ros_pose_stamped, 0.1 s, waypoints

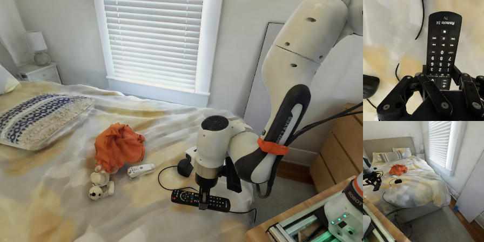R 268 388 91, 0 -1 -100, -84 55 0, 50. Camera -68 646 712, 75 -35 -56, -40 -91 4
pose: {position: {x: 0.2682, y: 0.3882, z: 0.0908}, orientation: {x: 0.476, y: -0.879, z: 0.003, w: 0.003}}
gripper: {position: 0.0504}

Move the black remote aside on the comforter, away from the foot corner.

pose: {position: {x: 0.2110, y: 0.4056, z: 0.0953}, orientation: {x: 0.461, y: -0.887, z: 0.002, w: 0.002}}
gripper: {position: 0.0105}
